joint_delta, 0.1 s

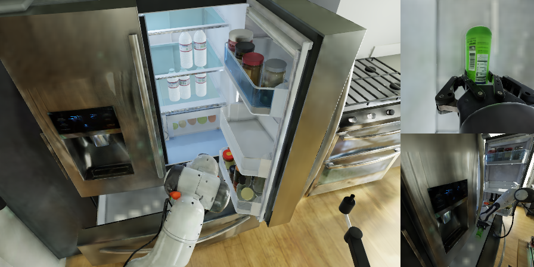R joints -42 45 21 -109 -9 147 63, 563 -182 54, -2 19 -98, 99 14 1, 57. Camera -268 -109 1322, 73 -11 -68, -17 -99 -2

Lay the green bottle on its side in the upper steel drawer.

R502494500489501499508525
